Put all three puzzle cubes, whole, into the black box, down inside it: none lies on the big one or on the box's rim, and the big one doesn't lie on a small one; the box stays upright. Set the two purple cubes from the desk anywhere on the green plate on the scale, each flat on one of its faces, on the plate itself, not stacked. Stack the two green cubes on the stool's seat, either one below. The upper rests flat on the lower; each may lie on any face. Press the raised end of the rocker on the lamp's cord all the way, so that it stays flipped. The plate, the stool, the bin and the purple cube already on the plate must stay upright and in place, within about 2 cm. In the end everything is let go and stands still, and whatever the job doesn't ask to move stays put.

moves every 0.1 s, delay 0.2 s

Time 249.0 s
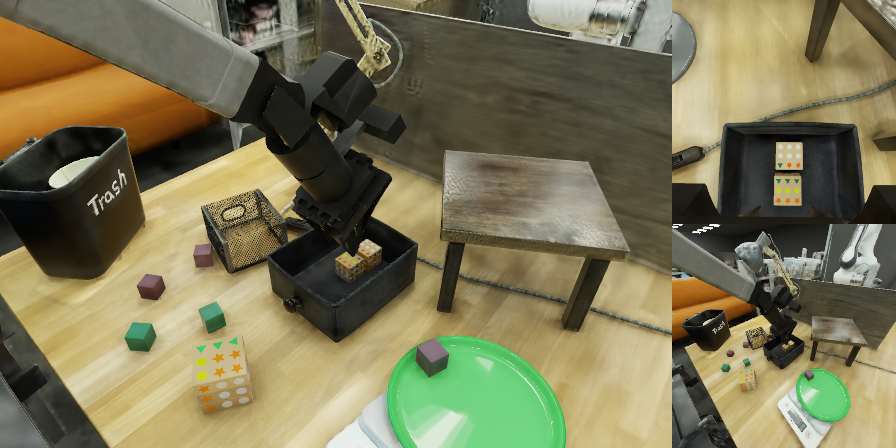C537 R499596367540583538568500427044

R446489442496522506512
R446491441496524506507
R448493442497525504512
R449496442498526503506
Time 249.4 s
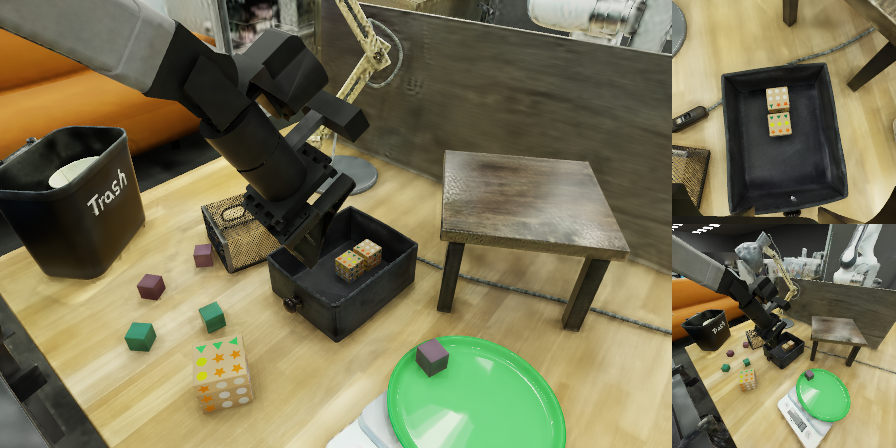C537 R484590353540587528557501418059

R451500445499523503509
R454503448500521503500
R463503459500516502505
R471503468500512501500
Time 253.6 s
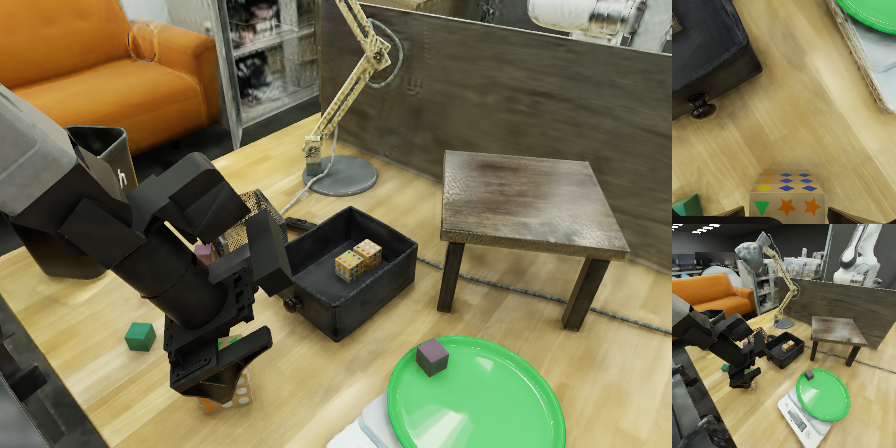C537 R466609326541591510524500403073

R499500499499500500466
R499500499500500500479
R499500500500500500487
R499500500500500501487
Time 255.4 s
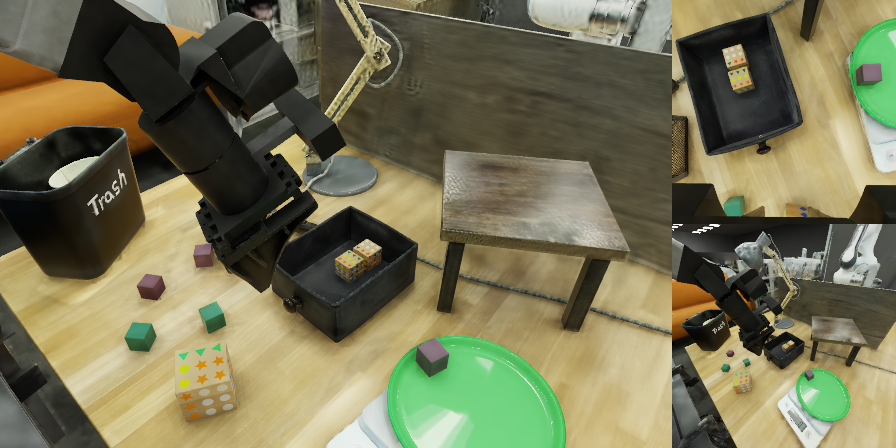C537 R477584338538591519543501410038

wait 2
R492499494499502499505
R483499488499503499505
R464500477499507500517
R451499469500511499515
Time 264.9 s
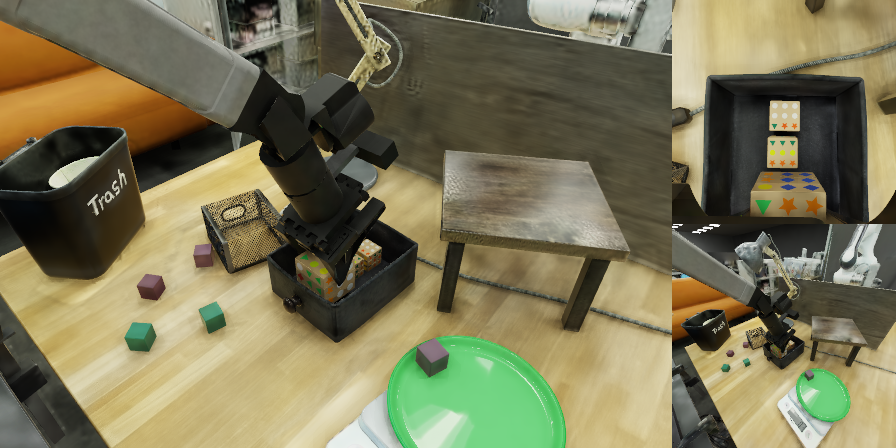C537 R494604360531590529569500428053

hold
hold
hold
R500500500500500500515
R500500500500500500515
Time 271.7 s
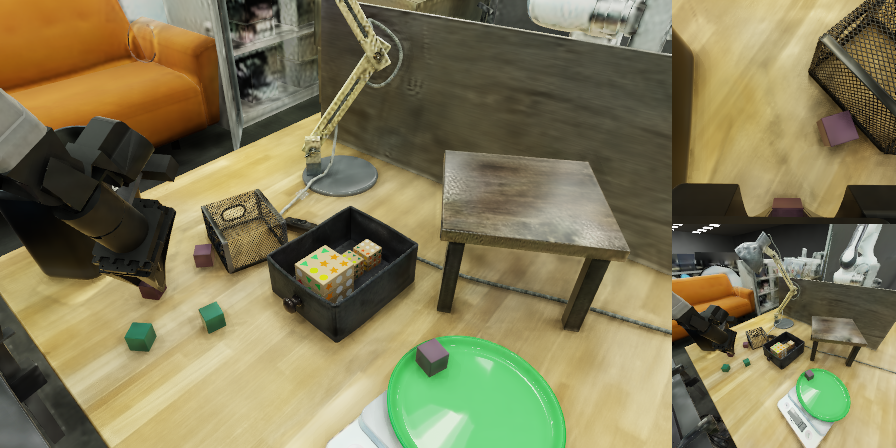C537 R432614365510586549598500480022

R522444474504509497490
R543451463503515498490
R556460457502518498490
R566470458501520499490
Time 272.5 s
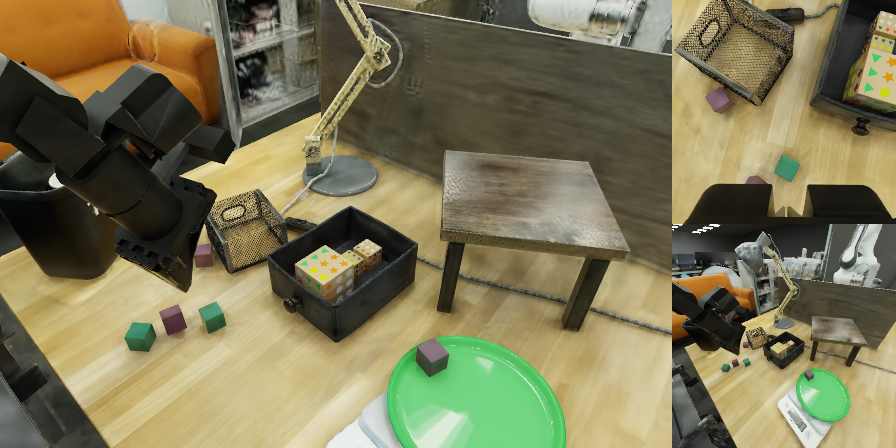C537 R457593344525588541586500448006

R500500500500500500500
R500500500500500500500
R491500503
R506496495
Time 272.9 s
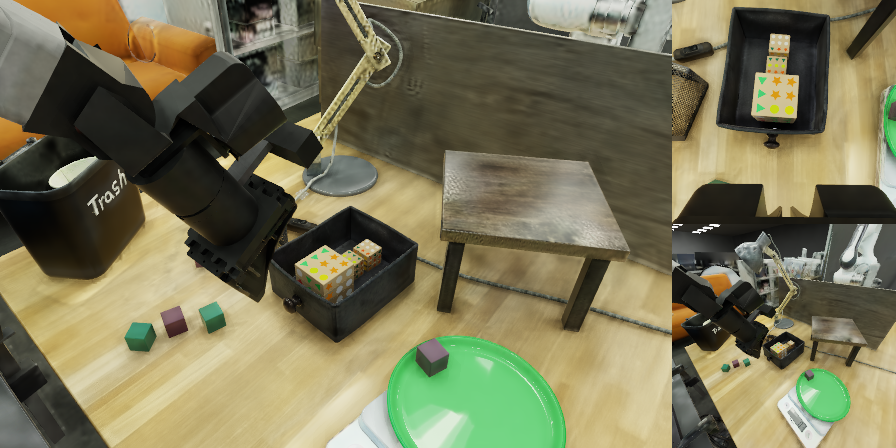C537 R474589337534587536575498434007

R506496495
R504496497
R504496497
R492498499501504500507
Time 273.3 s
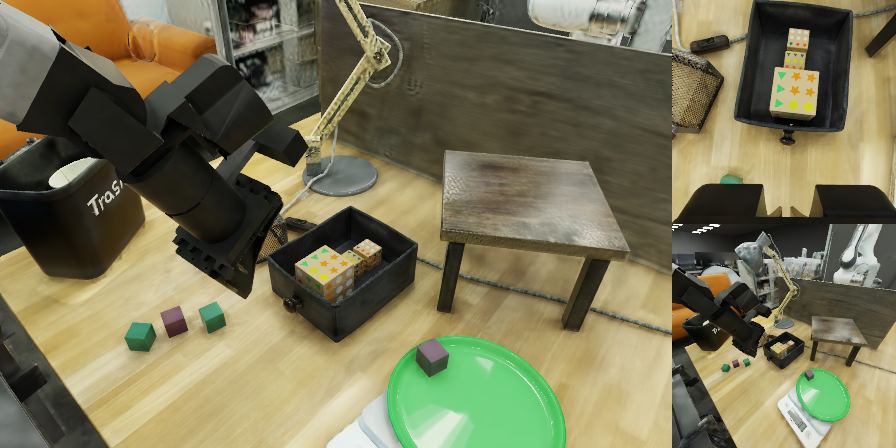C537 R472590338532587537576499435007

R480502502502506500507
R456507506502514500523
R435512509501520500518
R426514510501525501526
R430515508502529500515
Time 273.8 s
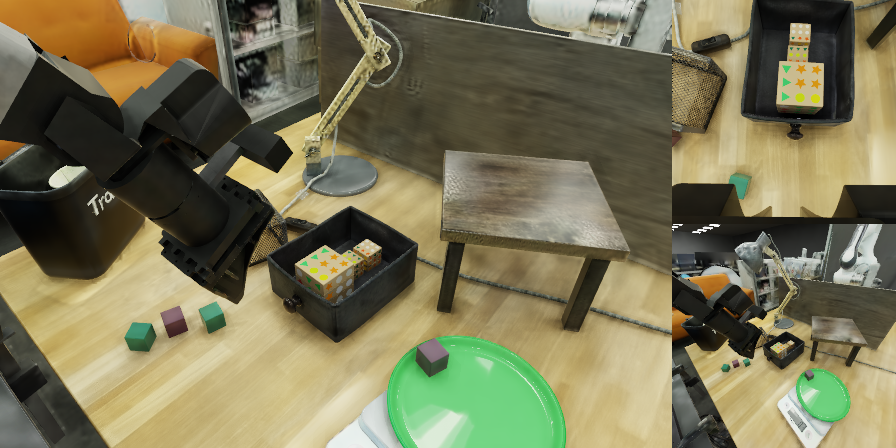C537 R465592340535587536572500431031

R447512503502527499514
R461509500502523498500
R481504497502517498500
R492501495502512498500
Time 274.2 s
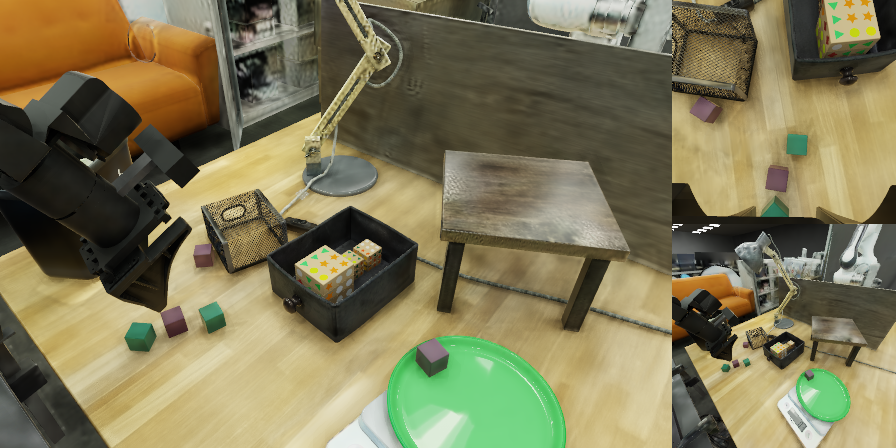C537 R443596344538588529560500420053

R497500494502507498500
R496500494501503499500
R495500495
R495500495
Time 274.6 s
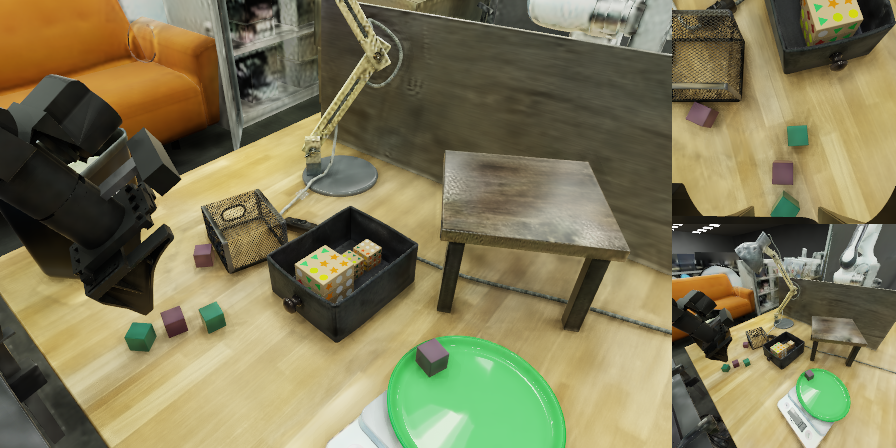C537 R440597345543587525548501412056

R496500497
R498501498
hold
hold
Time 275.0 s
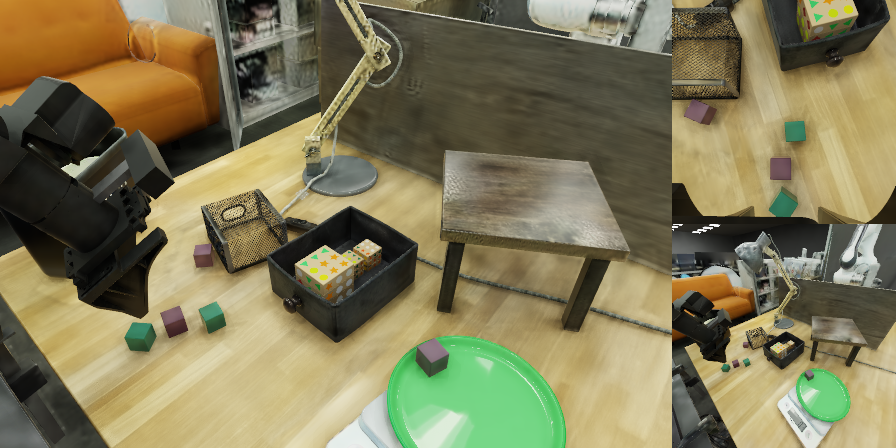C537 R439597343544586525548501412056

hold
hold
R502510504
R503520507499499500500
R506534507497498501500
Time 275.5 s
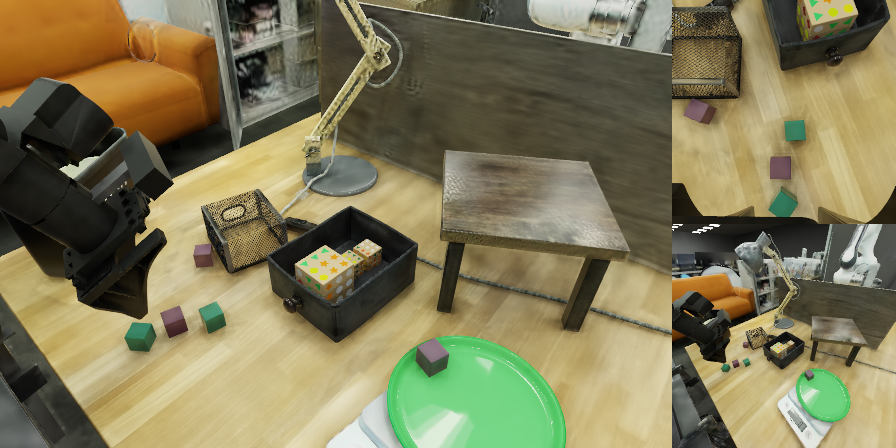C537 R439597344544586525548501412056

R508545503494498502500
R509541500494498503500
R508534497495498503500
R509524499497499502500
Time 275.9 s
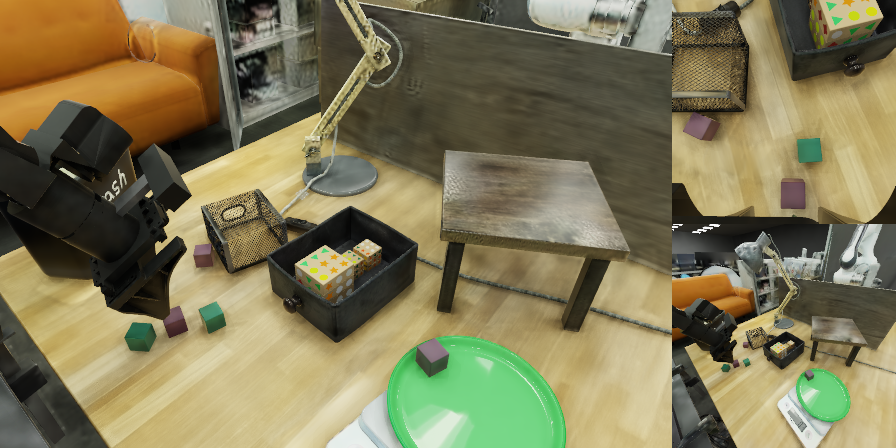C537 R442605349546584528549502413056

R508519500498499502500
R504514500497499503500
R503509500498499502500
R504505502
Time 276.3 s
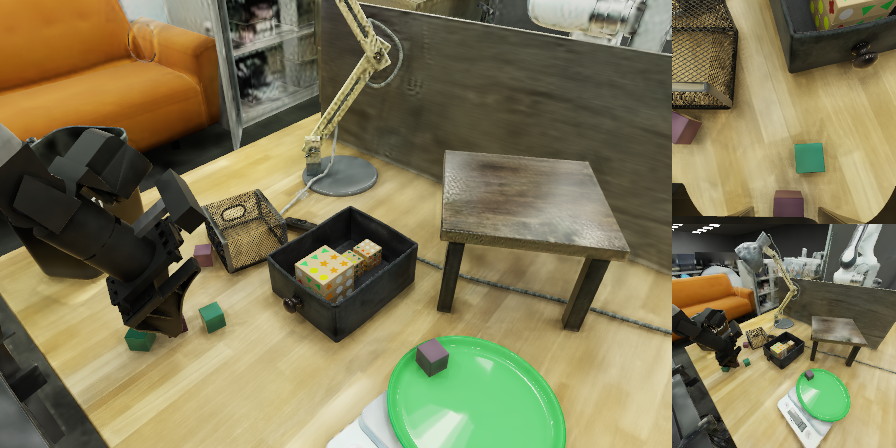C537 R444612348545585526549500413056

R504504503
R504504503
R504504503
R504503503
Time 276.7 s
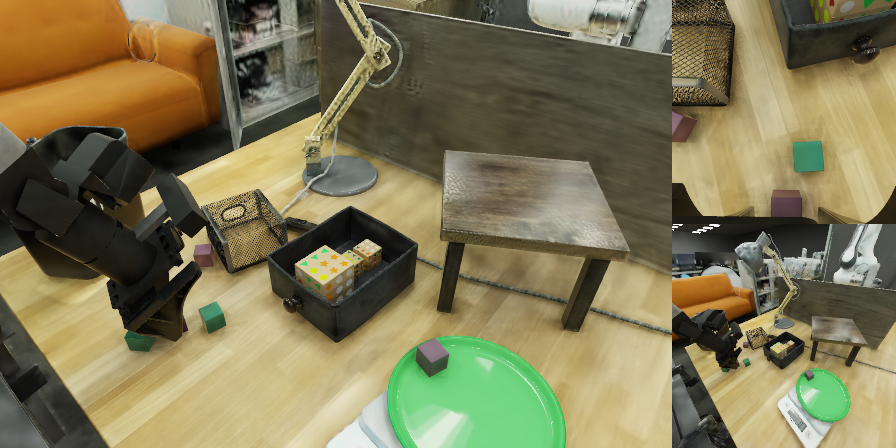C537 R444613348545586525549500413056

R503501503
R501501502
hold
hold
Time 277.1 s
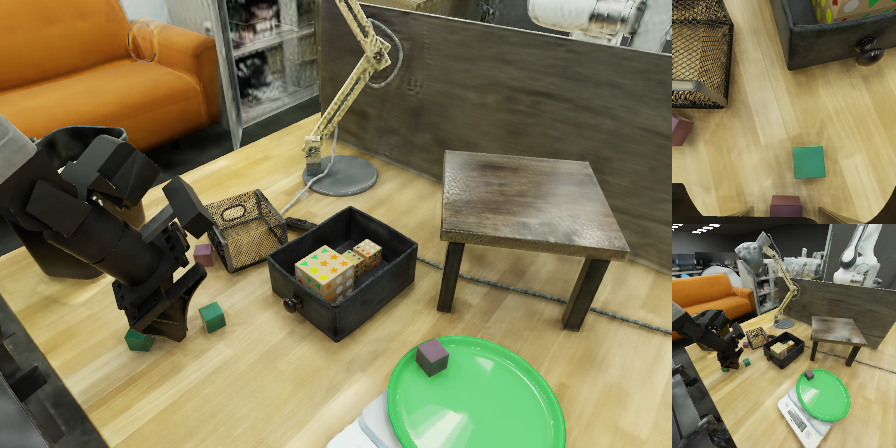C537 R445614349544586525549500413056

hold
hold
hold
R500500500500500500460
R500500500500500500460
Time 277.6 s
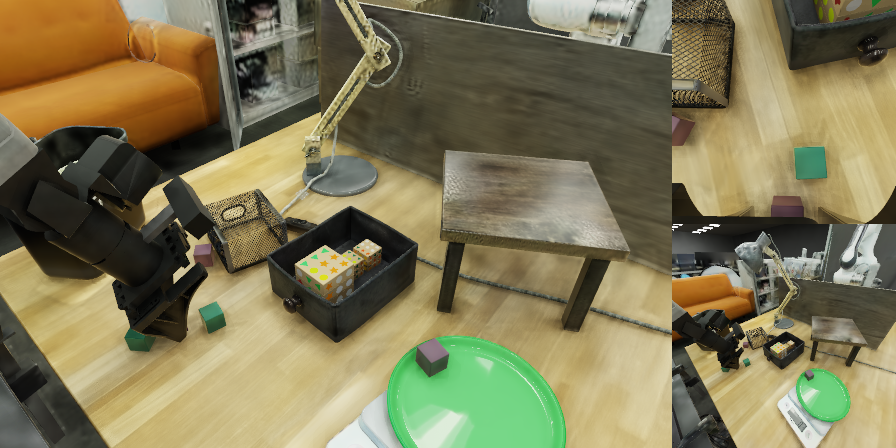C537 R445614349544586525550500413056

R500500500500500500468
R500500500500500500487
R500500500500500500488
R500499500500500500488
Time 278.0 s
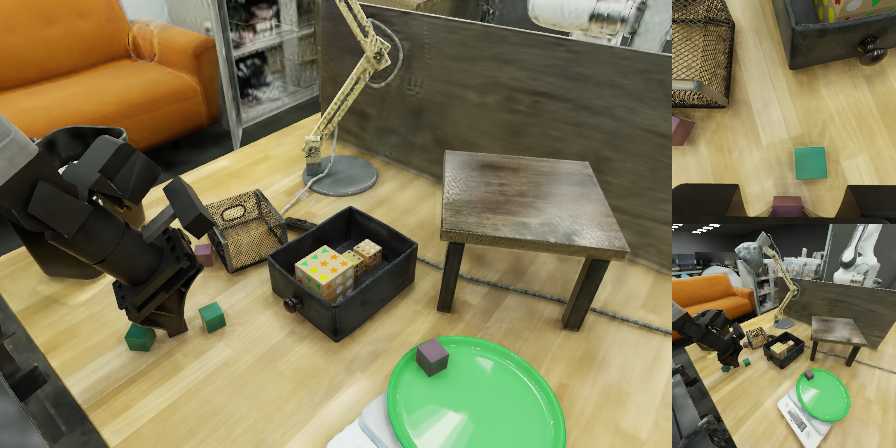C537 R445614349544586525550500413022

R500499500500500500488
R502482502502500500490
R503465503503501499490
R511444501504502498490
R521429502506503496490
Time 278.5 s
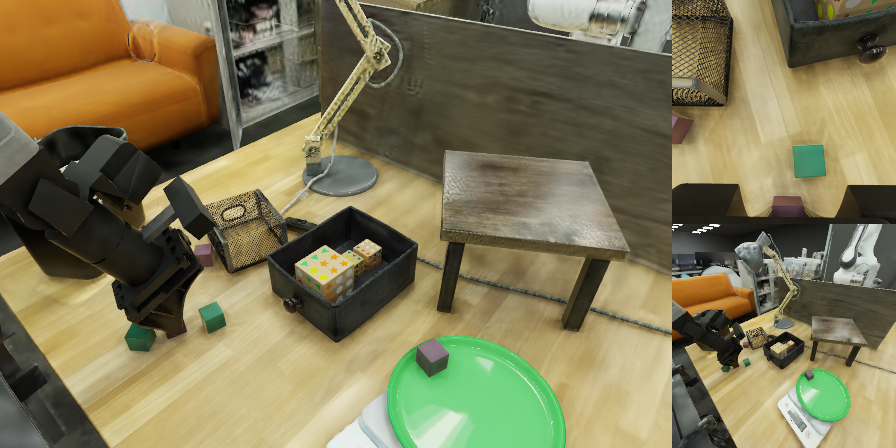C537 R444613348542588523550499413022

R540432495505504496490
R552441487504504497490
R563459478501504498490
R567471473500503499490
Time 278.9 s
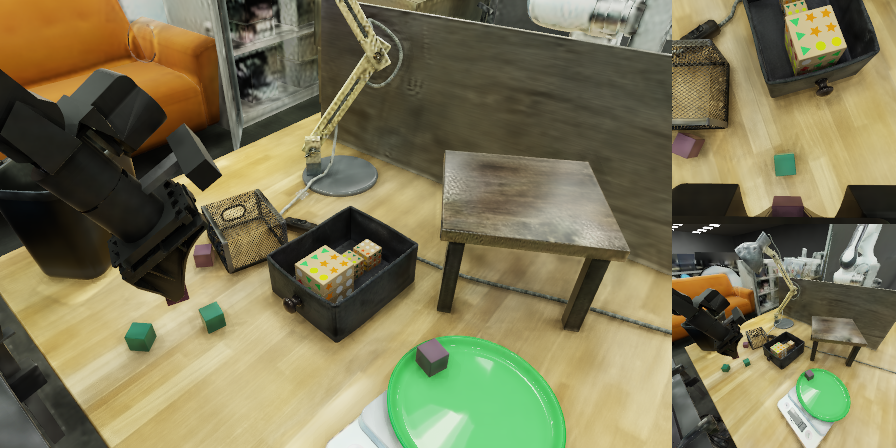C537 R452594345544587522544500410022

R570484473500503499490
R570496471499503501490
R567505470498502502490
R568508472499502502490
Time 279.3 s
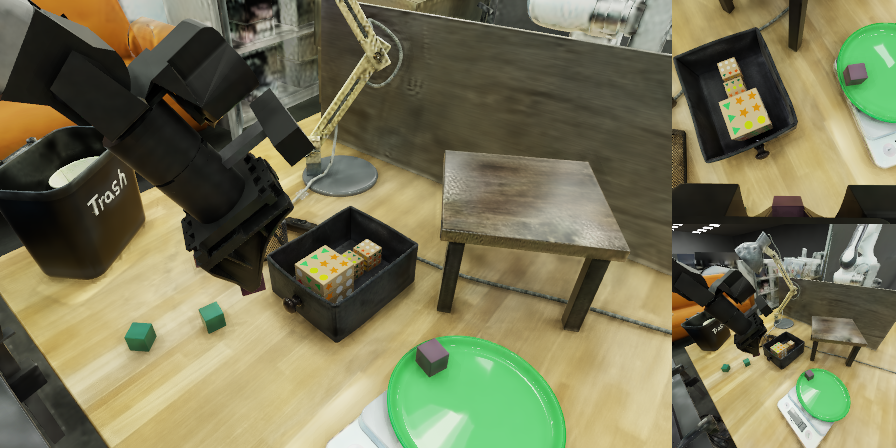C537 R478584336549585518534501406022

R569511474499503501490
R570514474500503501490
R569519475500503502490
R568523475500503502490
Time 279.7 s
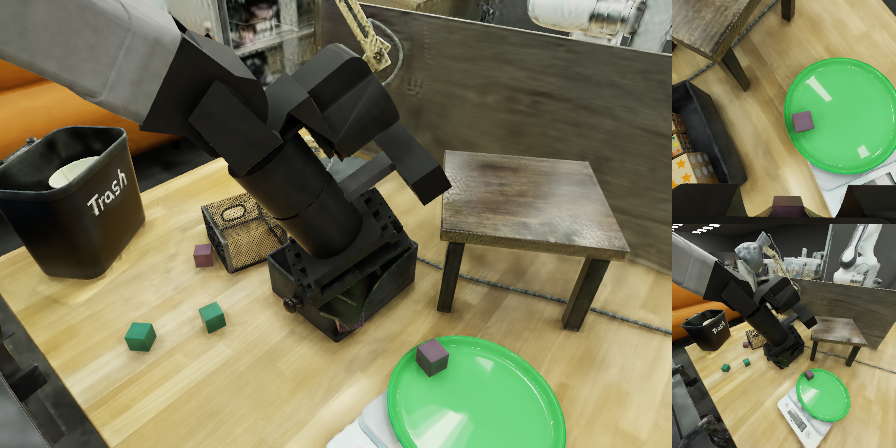C537 R504587325550586514526500403022

R560527480500503501490
R552530484
R534530492499500502490
R522529498
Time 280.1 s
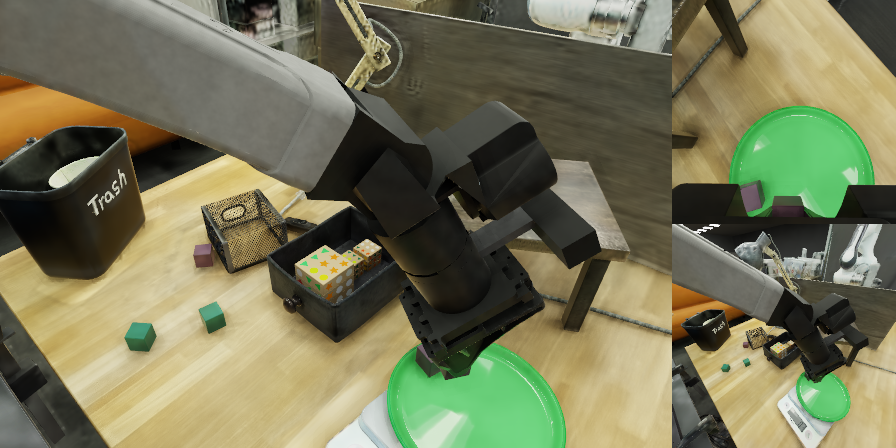C537 R528595316551586510520500402022

R510524502
R505520503
R501513502
R500507502
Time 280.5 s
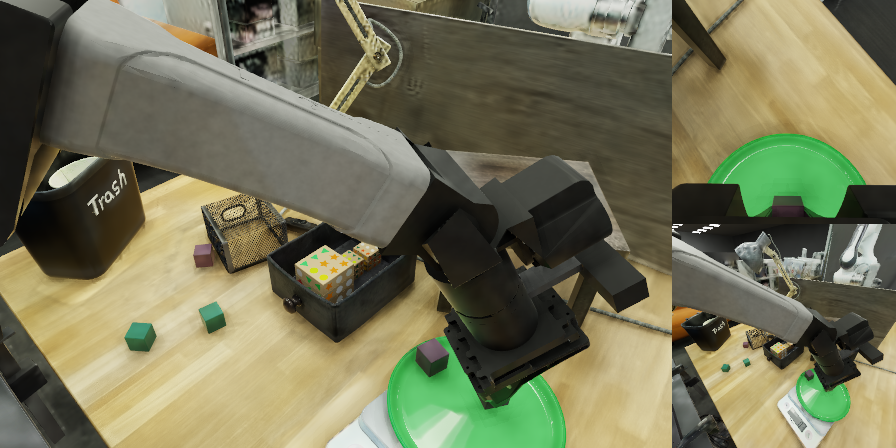C537 R537603315550586510520500402022

R500504502
R500502502
R499503502
R499504502
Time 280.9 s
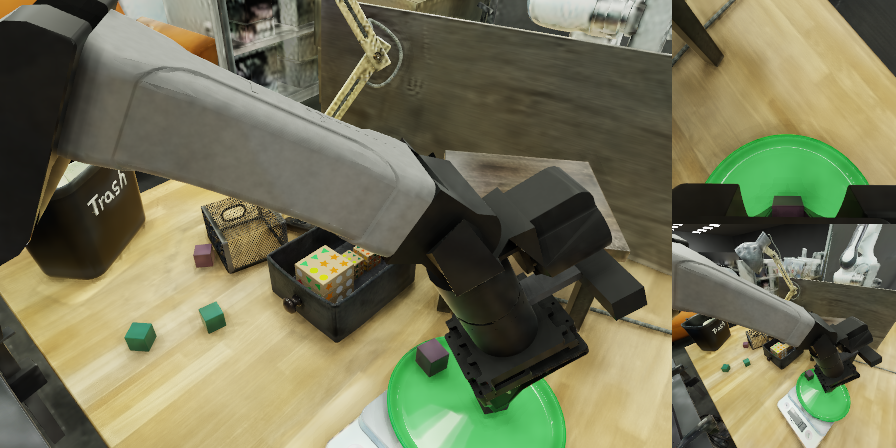C537 R537605315549586510520500402022

R499504502
R499503502
R499502502
hold
hold
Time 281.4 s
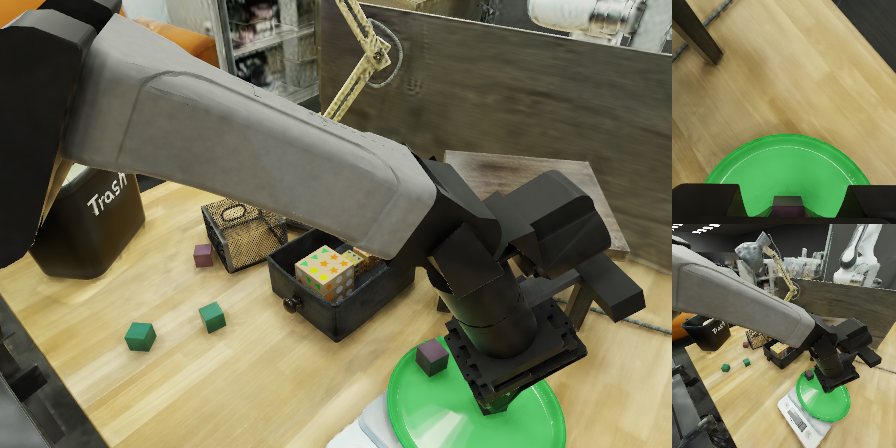C537 R537606315549587510520500402022

hold
R500500500500500500519
R500500500500501500519
R500500500500501500515
hold
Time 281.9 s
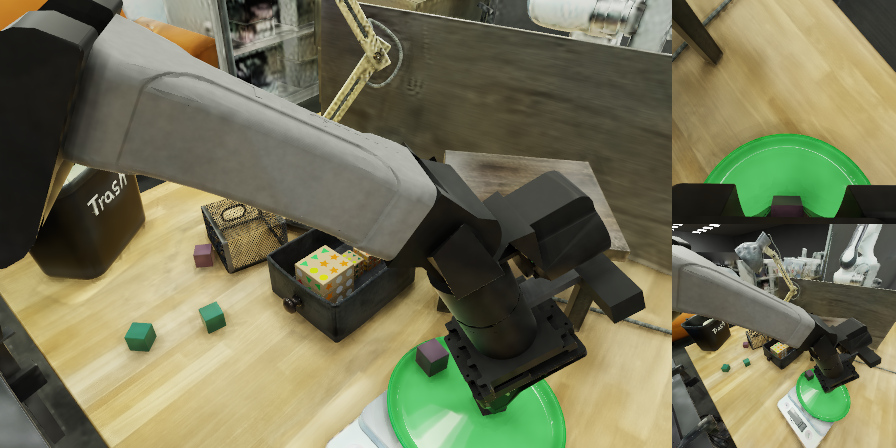C537 R537606315549587510520500402034

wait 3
R496482499501500498500
R491465498501500497500
R480456499501500497500
R473445501501500496500
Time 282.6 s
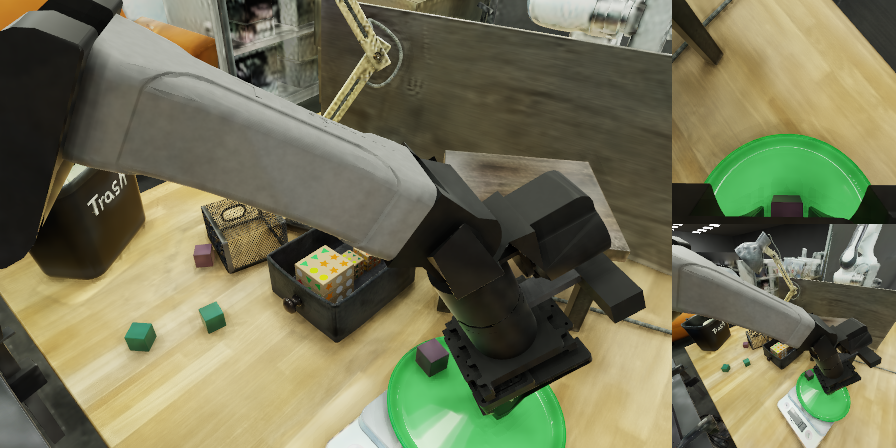C537 R536606315548587510520500402039

R460447514501500495500
R447457526501500495500
R434473540501500497500
R428485545501501498500
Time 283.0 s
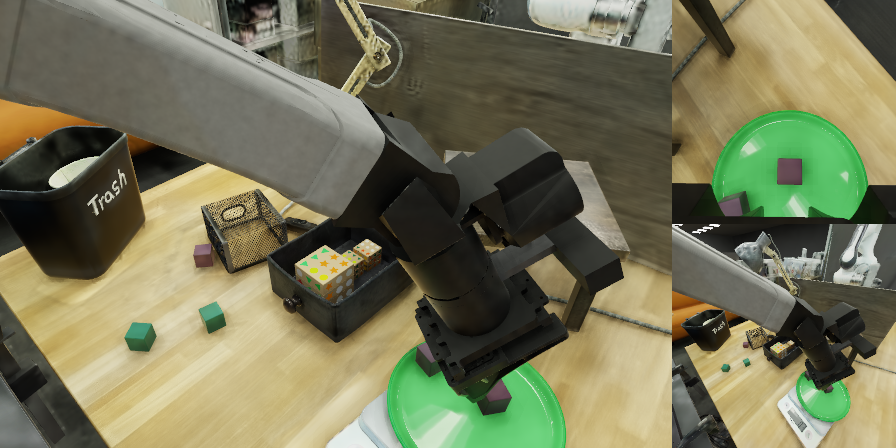C537 R527596315550586511520500402039

R429490544501502497500
R431490541501504496500
R434489540501505494500
R435489540502505493500
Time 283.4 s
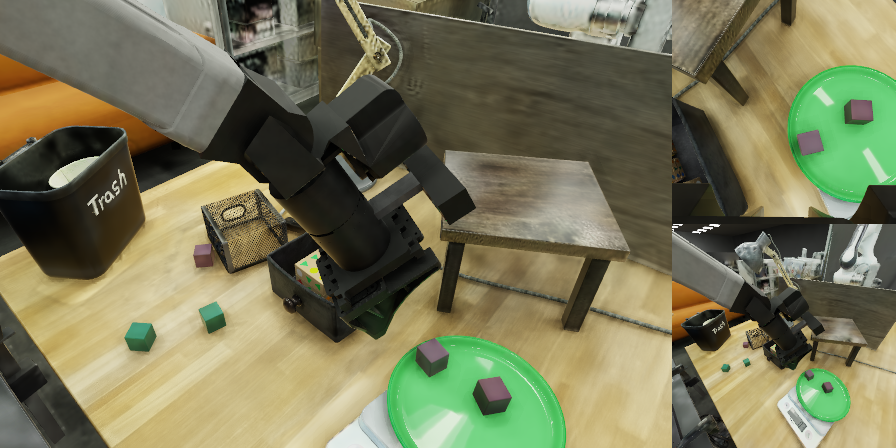C537 R507593330550585514525501403039

R436491539502506493500
R436494538502506494500
R438496538502507493500
R439497538502507493500
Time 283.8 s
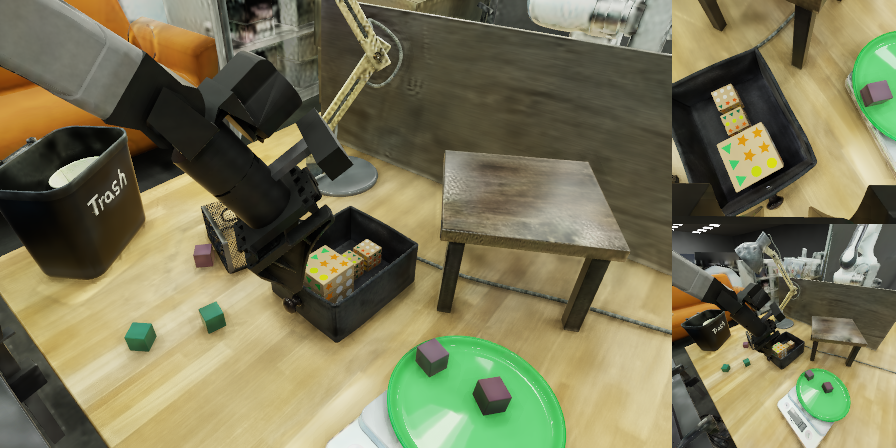C537 R482593349554583515527500404039

R441497538503508493500
R442498538503508493500
R445501534502508494500
R449504535503508494500
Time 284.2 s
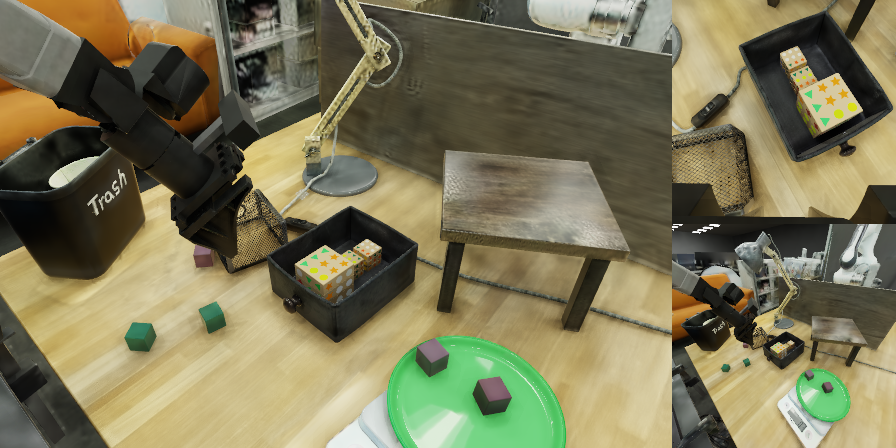C537 R461594366557580517528500404039

R464503530503508495500
R474501523503508496500
R489498512503507496500
R499496504503506497500
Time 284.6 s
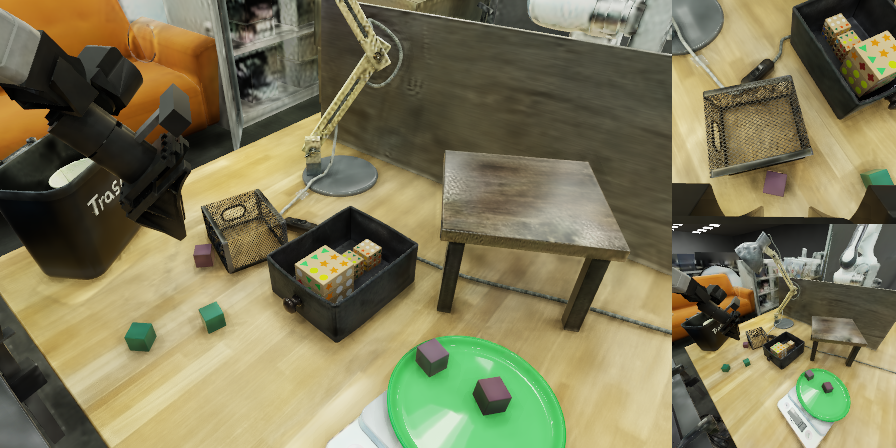C537 R443597377560579516528499404039

R503496498501504497500
R502497498500503498500
R501497498
R501498498
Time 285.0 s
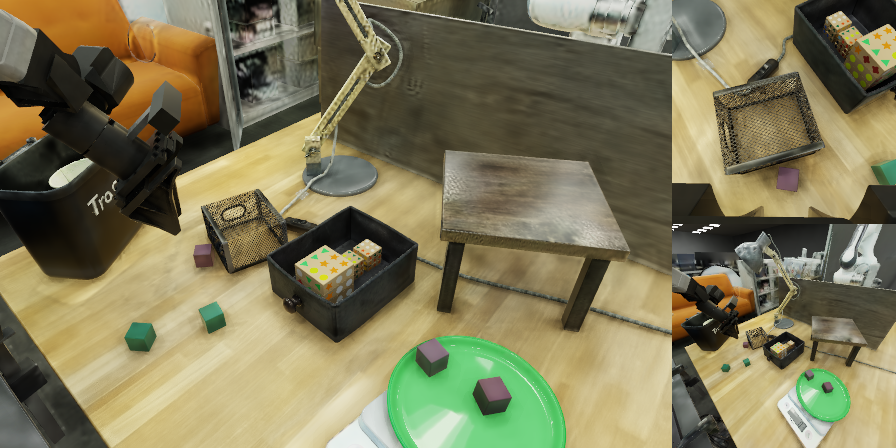C537 R441597380562577515523501403039

R500498498
hold
hold
hold
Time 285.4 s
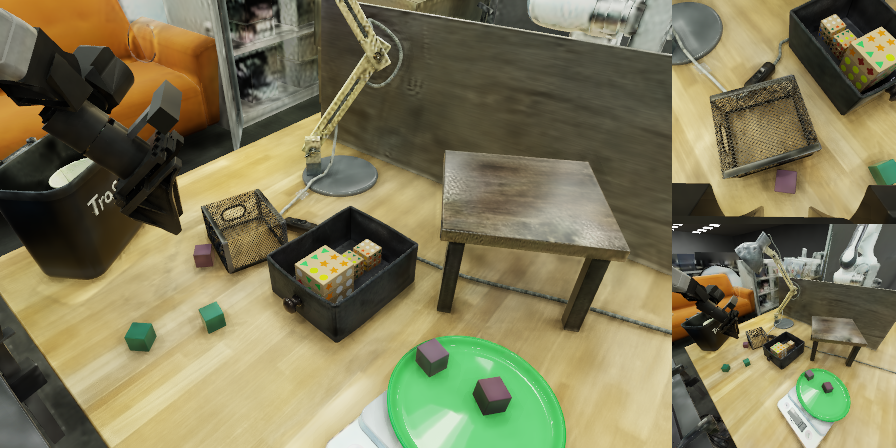C537 R441597380563576514521500402039

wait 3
R503509501501500499500
R506519502
R509533500500501498505
R511548492496502499505
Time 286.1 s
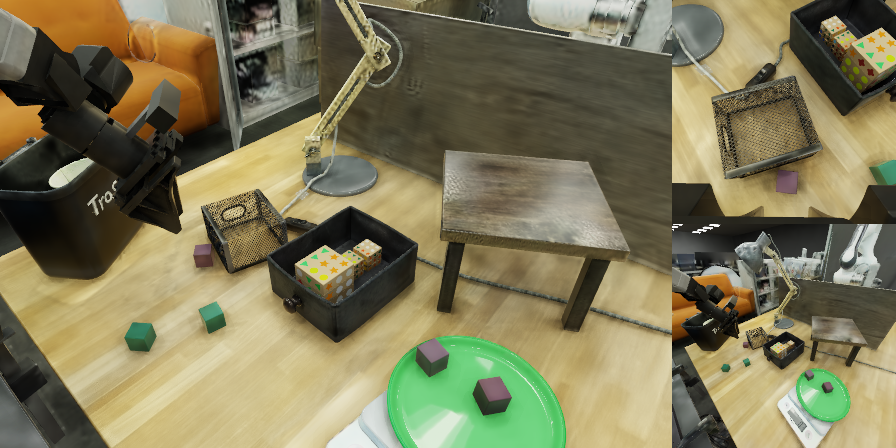C537 R442596381564575516521502402039

R509549487494501500500
R510541486494501500500
R510529487495501500500
R510523488496501500500
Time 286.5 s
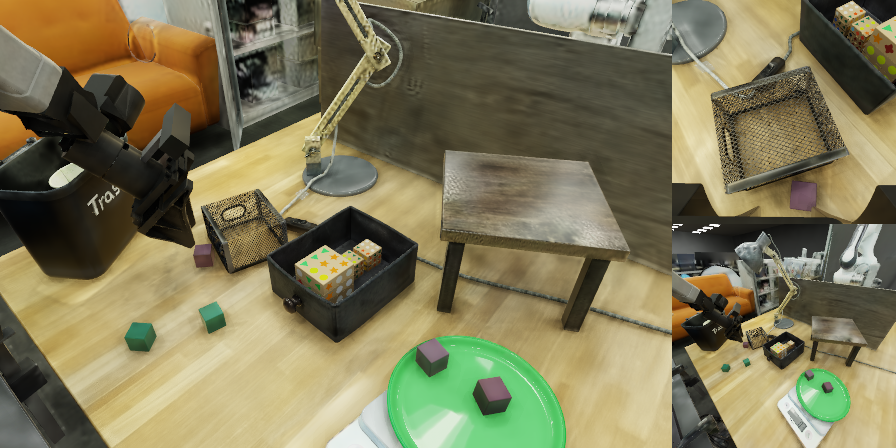C537 R443606385565574517520505402044

R507522487495500501500
R504522486495500503500
R502522485494500504500
R501521485495500504500
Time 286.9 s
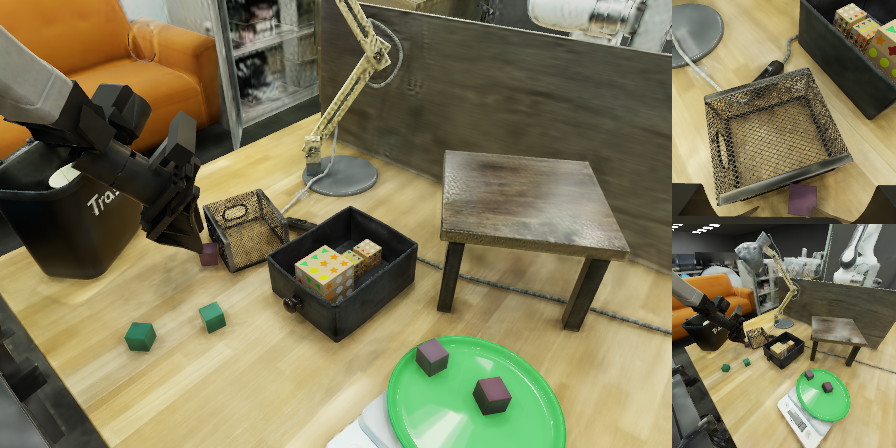C537 R446609385568572517520505402044

R501521486495500504500
R501521486495500504500
R500521486495500504500
R499521486495500504500
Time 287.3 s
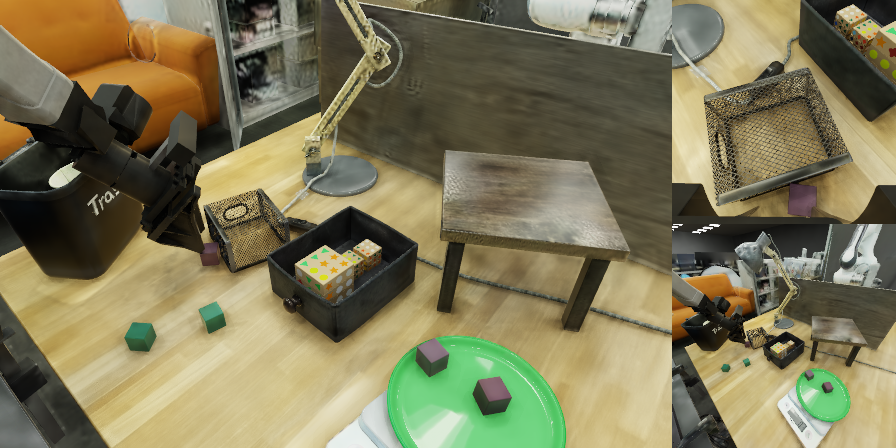C537 R446609385568571517520504402044

R499521486495500504500
R499521486495501504500
R499521486495501504500
R499521486495501504500
R499521486495500504500
R500500500500500500500
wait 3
R500494500501500500500
R501488502503500499500
R504485501503498499500
R506483499502496499500
R508486494500495500500
R509490490498494500500
R507493490498494500500
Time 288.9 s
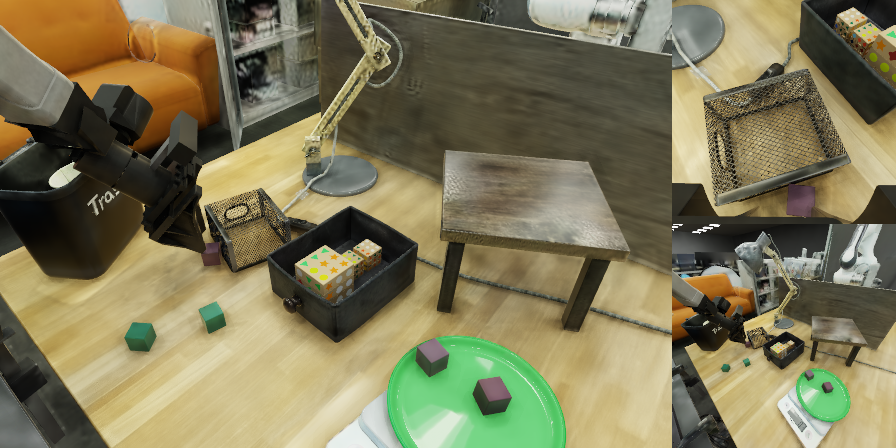C537 R447609384568571517522503402044

R504495492498494501500
R502492497500495501500
R502489501501497500500
R502488502502498499500
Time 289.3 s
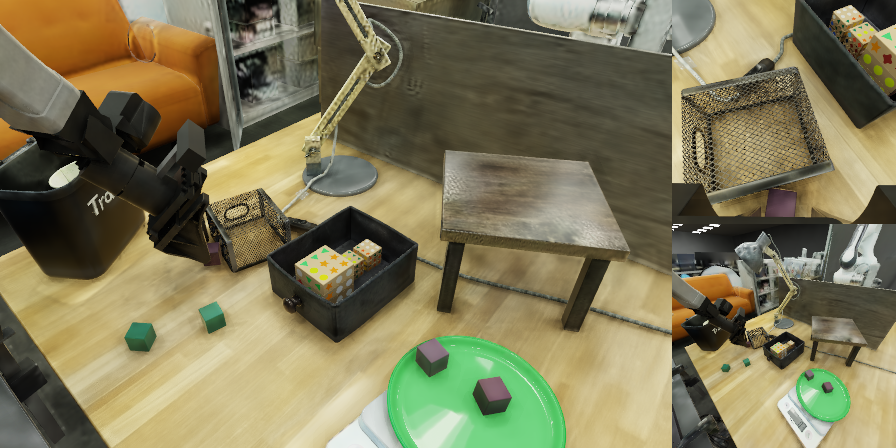C537 R449611380566573516525499403044

R501488502503499499500
R501488502503499499500
R501488502503499499500
R502488503503499500500
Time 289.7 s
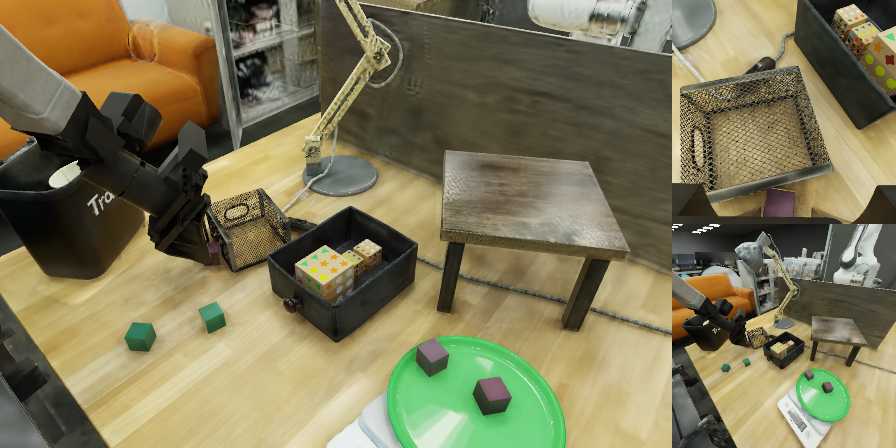C537 R449611380566573517527498404044

R502490503
R501495502
hold
R500502499
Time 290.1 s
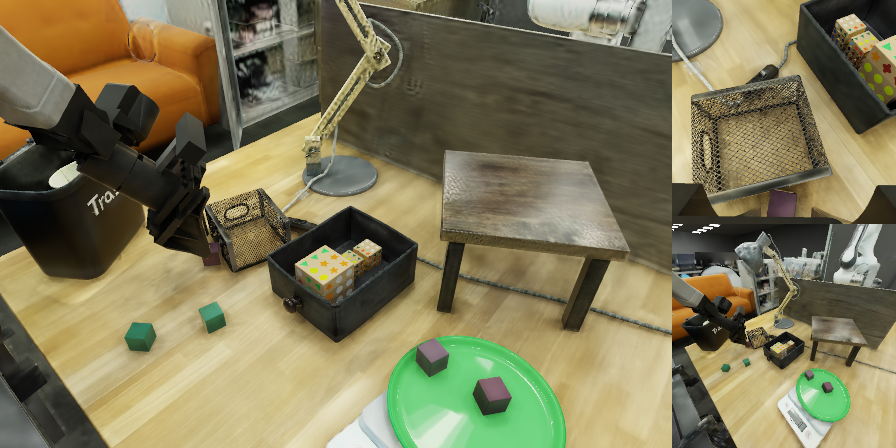C537 R449608381566572519528500404044

R500502499
hold
hold
R500505500
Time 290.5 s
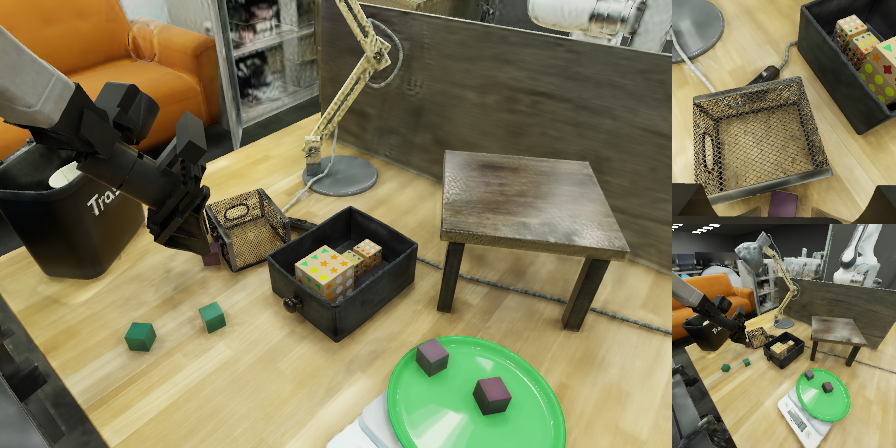C537 R449607381566573520528501404044

R500508500
R500512500
R499516498
R498520496497500500500
R498524494495500500500
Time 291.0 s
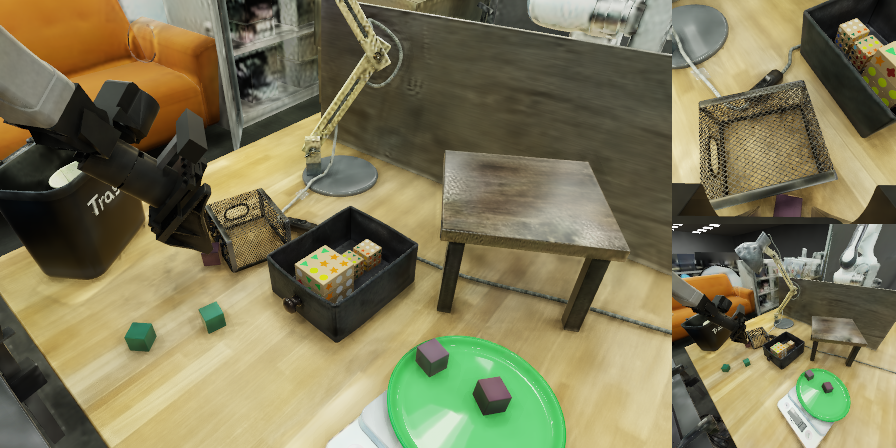C537 R450607382566572521528503404044

R497527492494500501500
R497526493494500500500
R497521494495500500500
R497517494496500500500
